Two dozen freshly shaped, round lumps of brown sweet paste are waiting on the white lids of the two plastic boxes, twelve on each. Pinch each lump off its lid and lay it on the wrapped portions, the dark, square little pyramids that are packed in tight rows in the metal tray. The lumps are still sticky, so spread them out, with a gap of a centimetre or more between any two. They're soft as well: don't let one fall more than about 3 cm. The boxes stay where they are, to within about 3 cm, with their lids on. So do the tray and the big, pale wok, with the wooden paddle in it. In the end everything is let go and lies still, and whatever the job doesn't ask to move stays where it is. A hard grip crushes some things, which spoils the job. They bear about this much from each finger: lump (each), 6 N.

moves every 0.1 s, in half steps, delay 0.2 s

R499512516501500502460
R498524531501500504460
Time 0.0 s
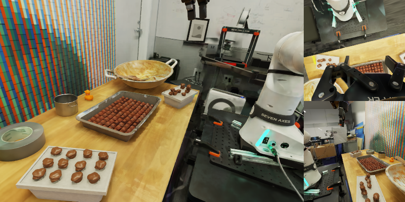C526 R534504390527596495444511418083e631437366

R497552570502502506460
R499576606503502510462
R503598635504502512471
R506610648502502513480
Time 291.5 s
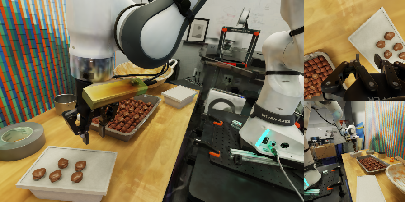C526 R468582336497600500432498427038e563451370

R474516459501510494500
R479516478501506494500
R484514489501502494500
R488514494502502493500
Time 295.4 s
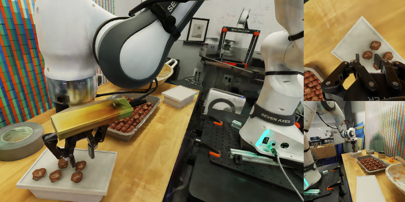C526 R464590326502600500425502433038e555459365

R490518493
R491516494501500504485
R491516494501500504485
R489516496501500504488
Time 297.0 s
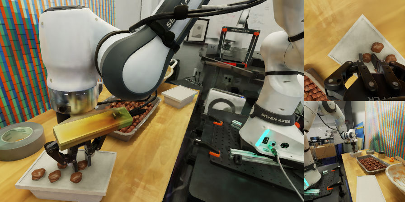C526 R464594326500600500425500433024e553461364

R503456500
R500454500
R503462500
R510470503
R515476504501500494500
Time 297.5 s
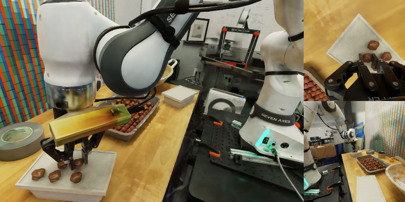C526 R462591325498600500425498433024e554461364

R518478507502500493500
R518478507502500493500
R518478507502500493500
R516478505501500494500
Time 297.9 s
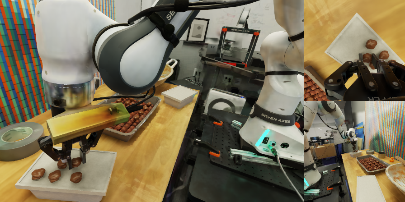C526 R461591325497600500425498433024e554460364

R512482503
R510488500
R507498500
R506504501
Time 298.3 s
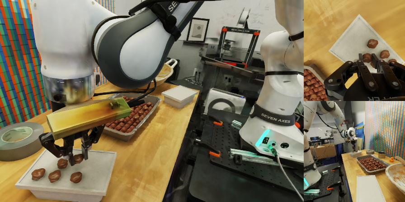C526 R462588325499600501426500433024e555459364

R506506501
R504506502
R503504500
hold
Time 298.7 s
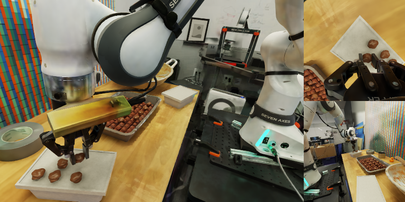C526 R463587325500600501425501434024e556459365

hold
hold
hold
hold
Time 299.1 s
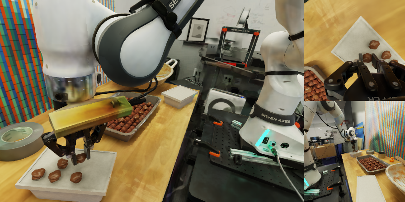C526 R464588325501600501425501434024e556459365

R497500500
hold
hold
hold
hold
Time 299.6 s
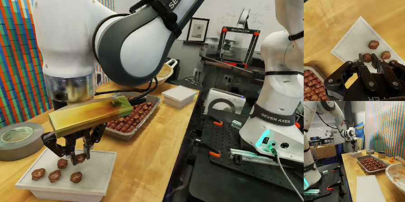C526 R464588325501600500426501433024e556459365

hold
R507490512
R514480525
R525478564
R536480598
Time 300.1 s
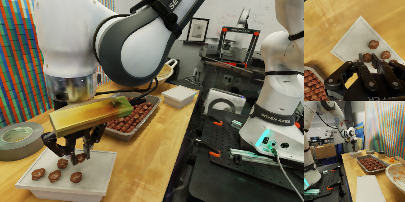C526 R464588326500600500425500433024e556458365

R550486635
R560490657
R569492666
R572492666
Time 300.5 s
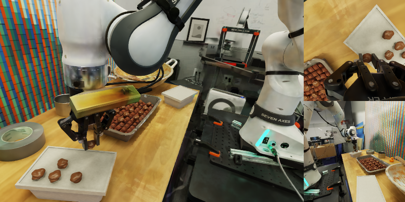C526 R467586340500600500425500433024e560454370

R574490662
R574490659
R572502653
R567514647
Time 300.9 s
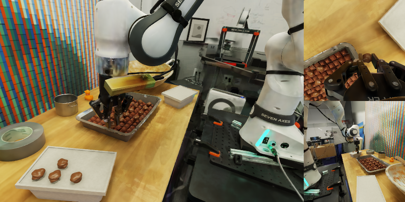C526 R476586366501600500425500434024e567448378

R549544619
R531568589
R513578548
R500582520
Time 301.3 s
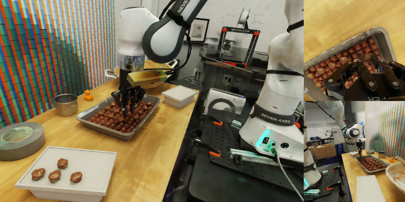C526 R486589388500600500425500434024e571445384

R495570504
R494556499
R493534500
R490520503
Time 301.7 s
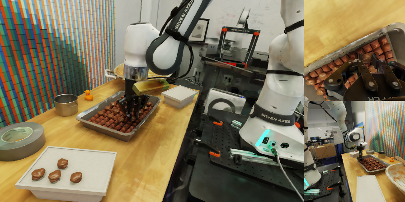C526 R489599392500600499425500434024e567448387

R488510504
R488506504
R488506504
R488506504
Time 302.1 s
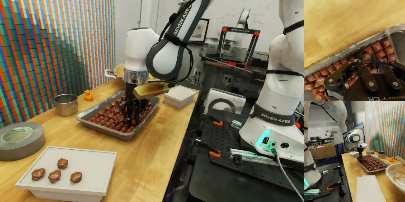C526 R490602392500600499425499434024e565449387

R488506504
R488506501
R488506501
R493506500
R496504501
hold
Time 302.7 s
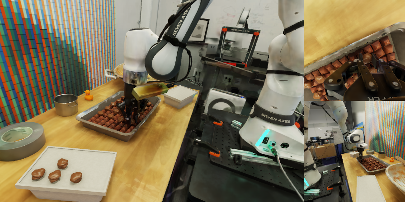C526 R488602392500600500426500433024e564450387

hold
hold
R502498499
R503498498
